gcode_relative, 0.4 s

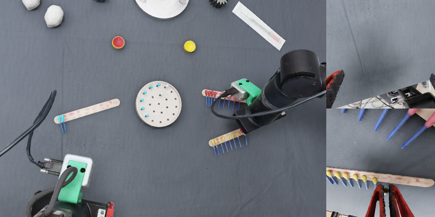R 315 -177 27, -37 -1 -93, 34 -93 -13, 4. L 198 193 122, 11 -23 -97, -23 -95 20, 99. Camera 300 191 719, 9 -24 -97, -3 -97 24

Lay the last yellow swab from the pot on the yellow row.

T1 G91 G1 X0.3 Y0.0 Z-2.9 A-0.4 B0.4 C-0.3 S19.0
